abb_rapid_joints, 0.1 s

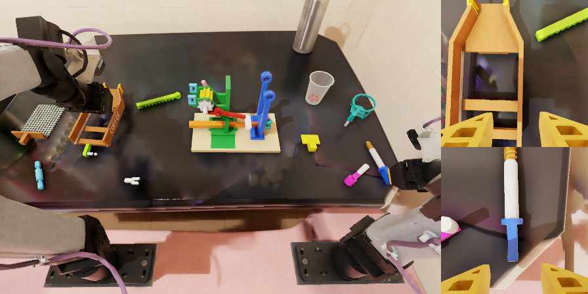R joints -60 76 38 -39 -24 -60, 175 -420 57, 45 2 -89, 6 -100 0, 35. L joints 13 81 54 -32 6 15, 343 307 125, 53 0 -85, -7 -100 -5, 31. Camera -81 11 547, 57 -1 -82, -1 -100 0
T_ROB_R: MoveAbsJ [-60.0,75.6,37.6,-38.9,-23.9,-60.3], vmax, fine, tool0;
T_ROB_R: g_MoveTo 35.5;
T_ROB_L: MoveAbsJ [12.7,80.9,54.3,-32.1,6.4,15.3], vmax, fine, tool0;
T_ROB_L: g_MoveTo 30.7;

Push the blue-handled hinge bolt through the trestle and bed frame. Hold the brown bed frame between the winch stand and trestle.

T_ROB_R: g_MoveTo 34.3;
T_ROB_L: MoveAbsJ [14.2,83.7,50.3,-24.0,9.9,16.4], vmax, fine, tool0;
T_ROB_L: g_MoveTo 29.8;
